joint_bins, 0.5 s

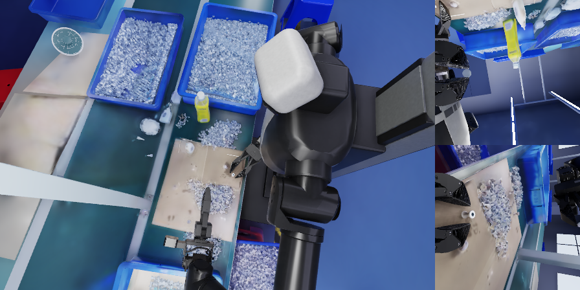R joints 26 -29 50 -101 8 -14 -3, 152 101 17, 55 79 -28, 82 -57 0, 28. L joints -3 82 -43 -98 100 35 -73, 247 217 205, 7 -99 7, -17 6 98, 13. Camera 192 299 1047, 6 -30 -95, -98 -19 0

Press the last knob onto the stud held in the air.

128 128 128 130 127 126 128 0 110 132 138 115 79 125 139 0
